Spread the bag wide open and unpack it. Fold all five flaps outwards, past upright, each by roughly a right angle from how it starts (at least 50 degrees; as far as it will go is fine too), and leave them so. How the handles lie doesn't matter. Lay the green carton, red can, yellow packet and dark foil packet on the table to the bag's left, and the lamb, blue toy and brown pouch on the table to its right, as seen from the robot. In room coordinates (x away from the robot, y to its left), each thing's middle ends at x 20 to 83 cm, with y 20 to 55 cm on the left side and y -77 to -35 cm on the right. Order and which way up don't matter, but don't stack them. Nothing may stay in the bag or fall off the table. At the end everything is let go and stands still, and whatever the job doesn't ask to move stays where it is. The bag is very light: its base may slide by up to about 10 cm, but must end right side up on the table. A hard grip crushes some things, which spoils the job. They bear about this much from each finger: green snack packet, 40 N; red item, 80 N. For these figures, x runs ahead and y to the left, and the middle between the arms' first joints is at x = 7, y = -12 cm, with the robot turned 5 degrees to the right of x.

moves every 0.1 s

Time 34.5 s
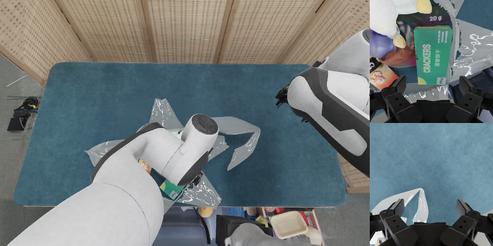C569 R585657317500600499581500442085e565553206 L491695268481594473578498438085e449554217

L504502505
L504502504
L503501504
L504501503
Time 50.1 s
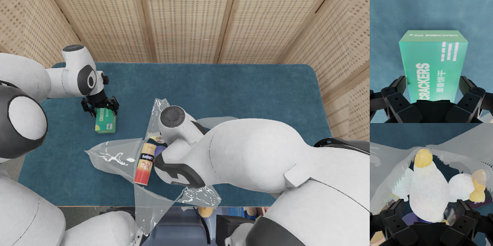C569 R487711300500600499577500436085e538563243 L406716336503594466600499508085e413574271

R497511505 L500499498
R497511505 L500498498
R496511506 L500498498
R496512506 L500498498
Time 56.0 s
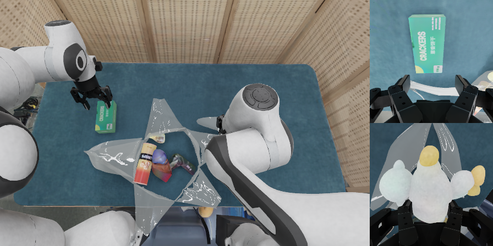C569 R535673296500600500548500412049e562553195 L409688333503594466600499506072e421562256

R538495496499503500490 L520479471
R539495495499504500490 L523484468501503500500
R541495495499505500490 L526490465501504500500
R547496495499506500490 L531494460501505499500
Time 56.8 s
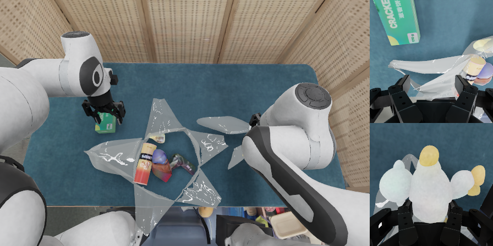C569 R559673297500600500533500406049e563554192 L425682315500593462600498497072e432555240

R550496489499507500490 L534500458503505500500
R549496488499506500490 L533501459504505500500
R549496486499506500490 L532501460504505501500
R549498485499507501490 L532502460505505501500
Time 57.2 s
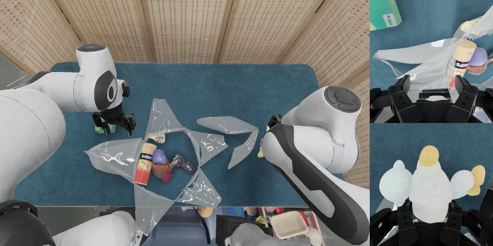C569 R576673295500600500522500403049e562554191 L436682303498592461600498491072e439553230

R549498485499507501490 L532502461505505501500
R547506486499507501490 L532502461505505500500
R544513487499507501490 L531503461505505500500
R542520490500507501490 L530504462504505500500
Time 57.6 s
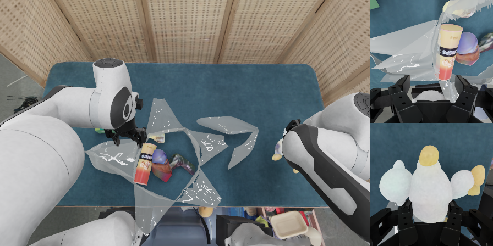C569 R589675291499600500512500401049e562554191 L446682291496592461599498485072e444553219

R534533493500504500490 L526514466504504500500e506502466
R527542495 L523524470504504500500
R521548496 L521532474504502500500
R514552497498497500490 L514534482504500500500
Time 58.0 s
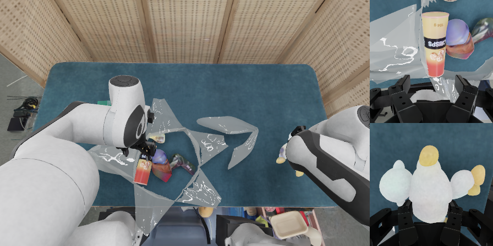C569 R596683290499600501507501400049e564553198 L453686283494592462598498480072e445553214

R511554498498497500490 L509532489503499500500
R507553499498497500490 L505530496503498500500
R504540501 L504523499502497499500
R503535502 L504516501502497500500
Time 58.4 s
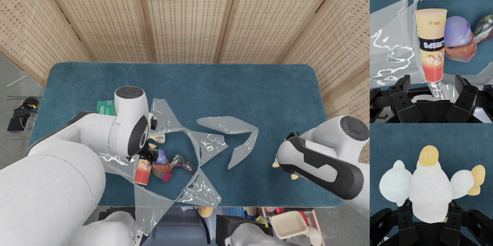C569 R598698288501600500508500400049e567553214 L454693280493593463598498478072e445553216

R502531504 L503511501502497500500
R503528504 L503508502503497500500
R503526503 L502506502503497500500
R504523503 L502506502503497501500
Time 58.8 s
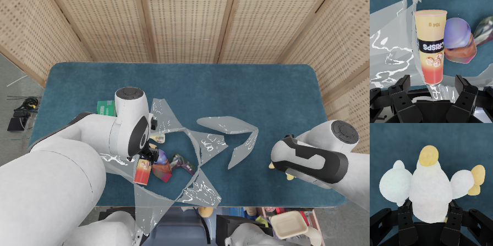C569 R598706289500600500508500400049e567554223 L455694281494593464598498479072e445553218

R504520503 L502505500
R504514504 L502504499
R504512505 L502503499
R503511505
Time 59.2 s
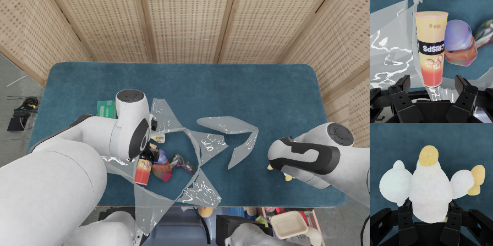C569 R598709288500600499508499400049e568555229 L455695281494593465598500481072e445553218

R503512505
R502513505
R502512505
R502510505
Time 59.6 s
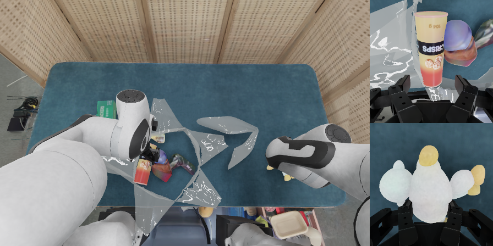C569 R598712288500600500508500400049e568556232 L455695281494593465598500481072e445553218

R503507505
R503505505
R503504505
R503503505
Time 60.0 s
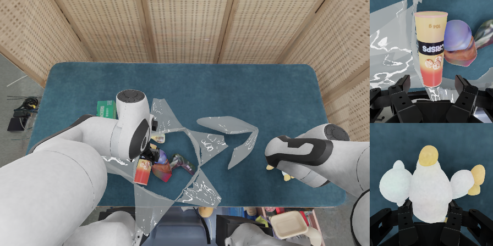C569 R598713289500600500509500400049e568557233 L455695281494593465598500481072e445553218

R503503504
R502503502
R502502501
R501502500
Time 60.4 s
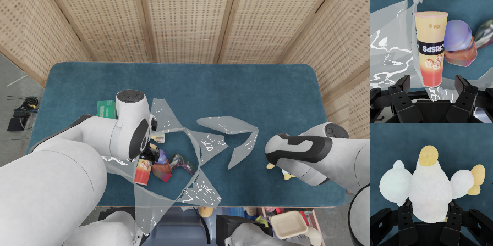C569 R598713290500600500510500401049e568557234 L455695281494593465598500481072e445553218

R501502499
R501502499500500500536 L499513495
R501501499500500500536 L498527490499501499500
R501501499500500500536 L496538486
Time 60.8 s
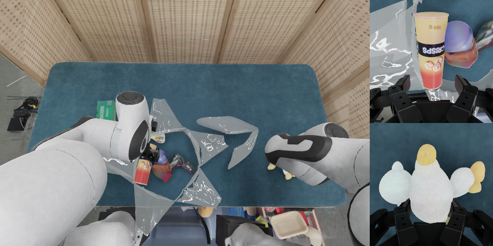C569 R598713290500600500510500401062e568557235 L455698280494594466598499481072e444553221

R501501499499500500528 L496534486
R501500499500500500519 L496533486
R501499499500500500510 L496528490
R500498499 L495526492
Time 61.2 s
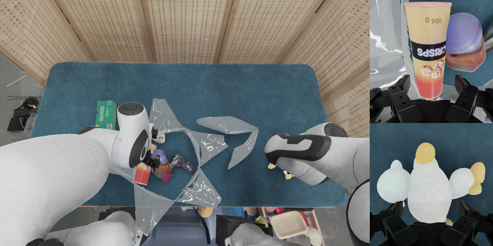C569 R599714290500600499510499401085e568557236 L455707276496593464598497481072e442553229

R500498499 L494523493
R500498500 L494520494
R499498500 L494516495
R499498500 L495514496
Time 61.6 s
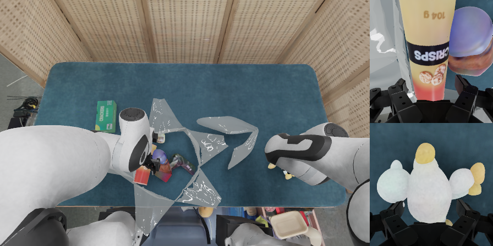C569 R599714290500600499510499401085e568557235 L455712274496593464598497481072e441554235

R499498499 L495510498
R499498499 L495510498
R499497499 L494510497
R499497499 L494511497
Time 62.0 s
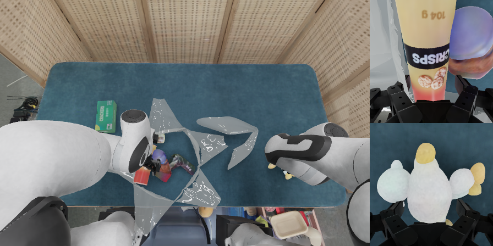C569 R599714290500600499511499401085e568557235 L455714274495593464598498481072e441555238

R499497499 L494510496
R500498499 L494509496
R500499498 L494508497500501501460
R499499498 L494506497500501501460
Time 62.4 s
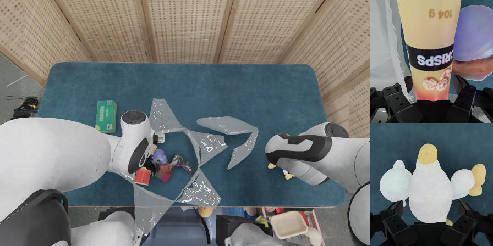C569 R599713290500600500511500401085e568557235 L454715273495593465598498481064e440555240

R499500497 L495506497500501501460
R499500498 L495505497500501501460
R499500498 L495505497500501501460
L495505497500501501460
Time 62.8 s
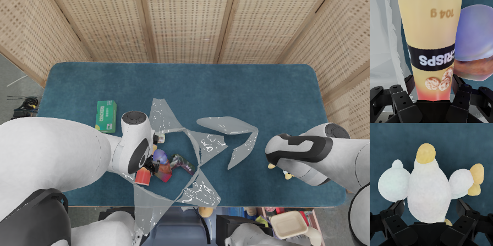C569 R599713289500600500511500401085e568557235 L454715273495593465598498481059e440555240

L495505497
L495505497
L495505497
L495505497
L495505497
L495505497
L495505497
L495505497
L495505497
L495505497
L495505497
L495505497
R499476501 L500481499
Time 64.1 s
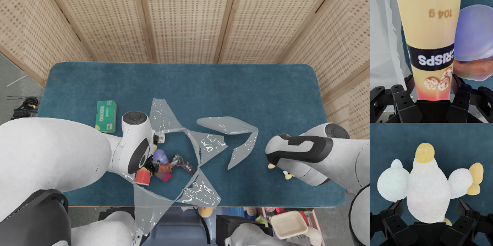C569 R599713289500600499510499401085e568557232 L454715274494594465598499480058e441555238

R499451501 L504457500
R496428503 L504434500
R491414505503501501500 L503416503
R490432504503501501500 L501430505503503501490
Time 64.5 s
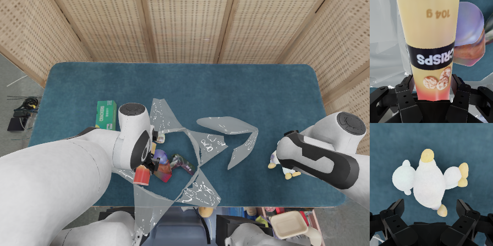C569 R598696290500600497511497401085e567553215 L456702273495592462598498482058e444553223

R480441503503497501500 L493428504504503501490
R470451503502493500500 L486428502502502500490
R461464504501487500500 L473440502501496499490
R456474506501484500500 L464453506501492498490
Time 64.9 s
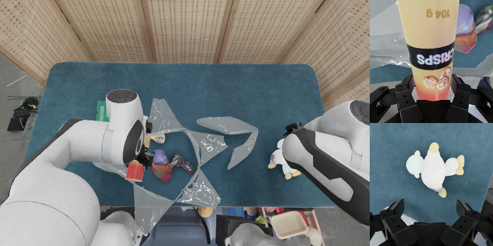C569 R591681291499600499518499402085e565553197 L452685275495593464599500484058e447555202

R456483506501482500500 L457467506501489499490
R454491505500481500500 L451479505499489500490
R452496505500480500500 L449487505499489500490
R450499506500479501500 L449490505498489500490
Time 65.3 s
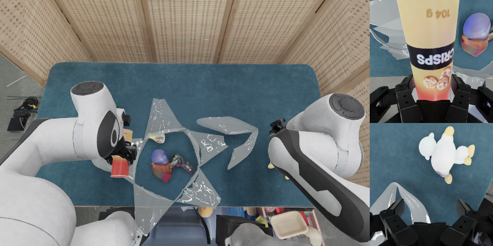C569 R580678293501600499531499405085e565554192 L440680277500594466600499496058e448556198

R448500506500479501500 L449492503498489500490
R447501506500479502500 L449493503498489500490
R447501506500479503500 L449493504498489500490
R446501505500479503500 L449494503499489500490
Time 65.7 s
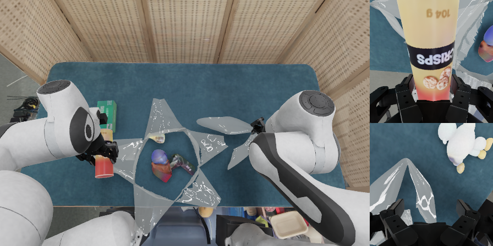C569 R564678295502600499551498414085e565554193 L424680277505594465599499512058e448555202

R446501504500479503500 L448494502499489500490
R446502504500480503500 L448495501499489500490
R445502504500480503500 L448495500499489500490
R445502505499479503500 L448495499499489500490
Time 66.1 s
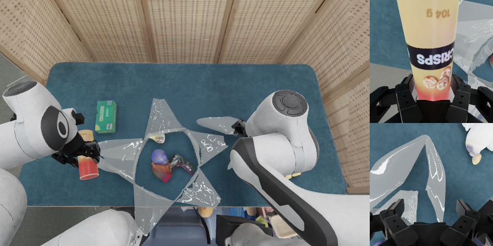C569 R549677295502600500566499425085e566554194 L410680276510594466596499527058e446554207

R446503506499479502500 L448496498499489500490
R445503507499479502500 L447496497499489499490
R445504507499479502500 L446496497499489499490
R444505507499480502500 L446496497499490500490
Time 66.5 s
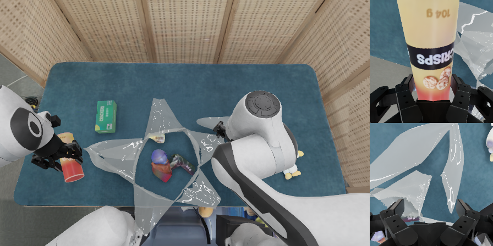C569 R535677294502600500579498439085e566554196 L396680274515593468592499540058e442553212

R443506508499480502500 L446498497499489500490
R443506508498479502500 L446501497499488500490
R442507508498479503500 L446503497499487500490
R442507508498479503500 L448510497499487500490
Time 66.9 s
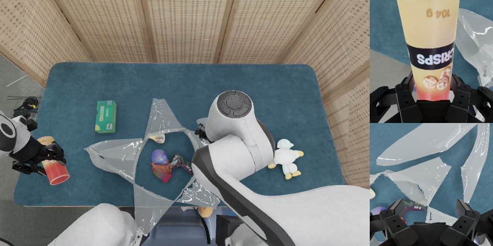C569 R521676294502600500589498455085e563553201 L382681272520594471585498553058e435552218

R441507508498479503500 L451517497499487500490
R441508508499480502500 L454522498498487501490
R440508507499480502500 L461530499498491501490
R439508507498480503500 L467536500498496501490
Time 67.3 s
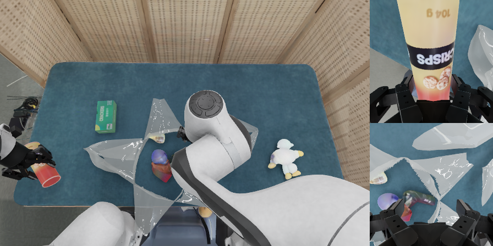C569 R506676294503600501596497472085e559552207 L370688270524594474578497563058e425553226

R439508506498479503500 L472540501
R440510507498479503500 L480543502
R440512506498479503500 L484545502
R441514506497479503500 L487545503
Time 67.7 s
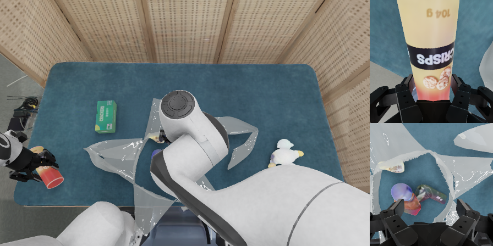C569 R492676294503600501600497491085e554553213 L367702270524594474577498564058e415556234

R443522505497479503500 L489543503
R445530505497480502500 L490541503
R453532505497483502500 L490532503
R462537505498488502500 L490519503
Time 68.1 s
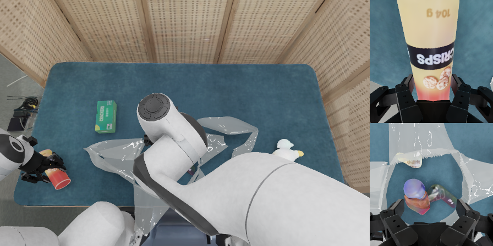C569 R481681294503600501600497507085e547554220 L367714270525593474577498564058e407560241

R471537506498492503500 L490507504
R500500500500500500500 L500500500500500500490
R500500500500500500500
R500494500 L500499500
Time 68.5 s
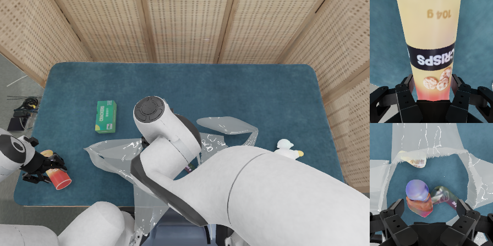C569 R479684294503600500600497509085e544555223 L367715269525593473577498564058e406561242

R498497500
hold
R499503498
R499503498
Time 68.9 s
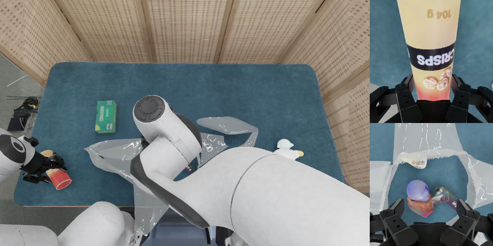C569 R478683294503600501600497509085e545555223 L367715269525593473577498564058e406561242

R492516495499499501500 L500499500500500500515
R485528492499498501500 L500499500500500500515
R478540490499497502500 L500499500500500500515
R476550492499497502500 L500498500500500500508
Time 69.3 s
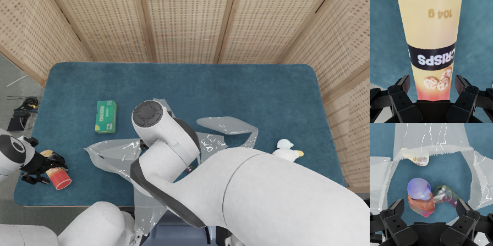C569 R476688292502600500599498511085e542556225 L367715269525593473577498564073e406561242

R477556494499498502500 L501498501
R479558496499498502500 L501498501
R483555499 L501498501
R486549502 L501498501
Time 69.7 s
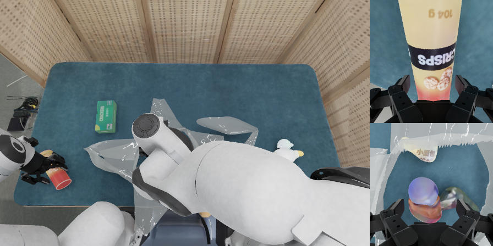C569 R474703289502600499599498513085e535560233 L366715269525593473577498564072e406561242

R488542504 L501497501
R489534505 L501497501
R489525506 L501497501
R490521507 L501497501
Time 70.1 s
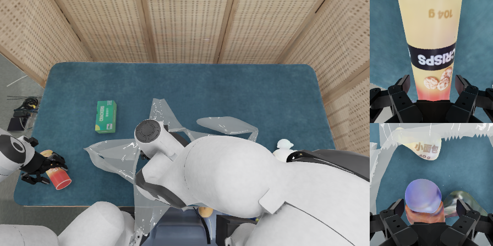C569 R473711289502600498599498513085e531563238 L366715269525593473577498564072e406561242

R490519507 L501497501
R491518507 L501498500
R491518506 L501498500
R491518506 L502499499
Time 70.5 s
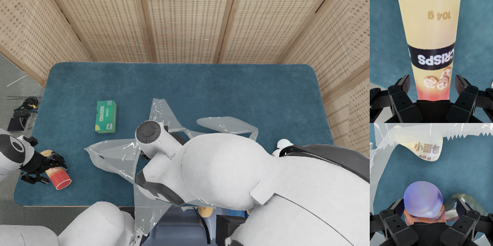C569 R473714289502600498599498513085e530565240 L366715270525593474577498564072e406561242

R491518506
R491517506
R491515506
R492513505
